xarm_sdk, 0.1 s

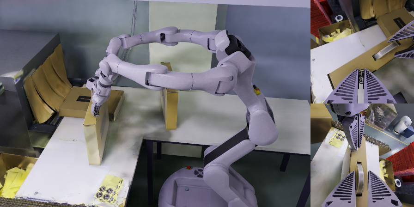R 719 -36 357, 27 57 -77, 91 10 40, 36. L 696 79 328, 36 -17 -92, -43 -90 -1, 14. Camera 168 1499 1398, 10 -82 -56, -99 -13 0
right.set_servo_cartesian([718.6, -36.1, 356.5, 152.7, -29.8, 110.6])
right.set_gripper_position(252)
left.set_servo_cartesian([695.8, 79.2, 327.9, -179.6, -23.6, -25.3])
left.set_gripper_position(98)

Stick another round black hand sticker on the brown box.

right.set_servo_cartesian([717.8, -33.2, 349.5, 152.3, -29.6, 111.2])
right.set_gripper_position(264)
left.set_servo_cartesian([692.7, 84.8, 346.7, -179.6, -23.6, -25.3])
left.set_gripper_position(100)
